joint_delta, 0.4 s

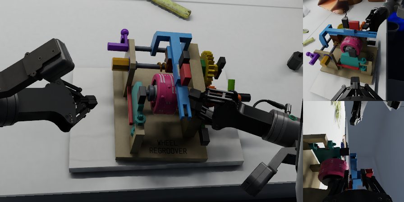R joints 53 60 -96 -101 -37 -13 -34, 398 -35 169, 39 92 0, 0 0 100, 25. L joints -101 78 130 -109 -63 -12 -33, 390 142 174, 30 -87 -40, -95 -29 -9, 0. Camera 2 203 750, 55 -23 -81, -12 -97 19

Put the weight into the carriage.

R548630497398417503619524 L575527459481465491530500
